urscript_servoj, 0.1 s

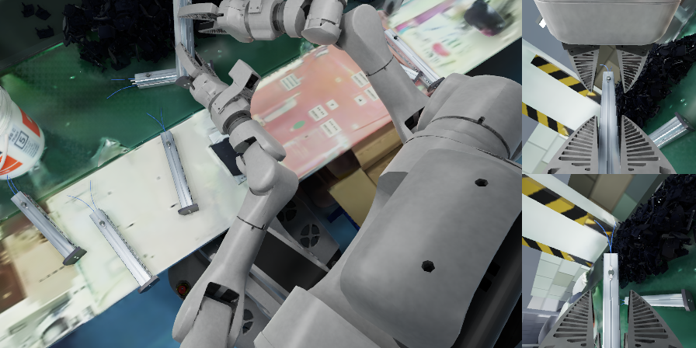R joints -82 -25 22 -131 116 -32 -52, 444 -269 241, 88 24 -41, -25 -51 -83, 61. L joints 53 3 72 -106 34 61 19, 410 -207 210, 95 -31 -10, -25 -51 -82, 39. Base. Camera -76 102 834, 23 -28 -93, -76 -65 0
servoj([-1.4311, -0.4432, 0.3763, -2.2812, 2.0232, -0.5532, -0.9147]) # right
rq_move(125) # right
servoj([0.9309, 0.0480, 1.2595, -1.8556, 0.5931, 1.0665, 0.3397]) # left
rq_move(173) # left
set_base([0.000, 0.000, 0.0000])

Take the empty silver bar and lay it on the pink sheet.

servoj([-1.4068, -0.4609, 0.3549, -2.2479, 2.0140, -0.5477, -0.9025]) # right
rq_move(123) # right
rq_move(255) # left
set_base([0.000, 0.000, -0.0002])
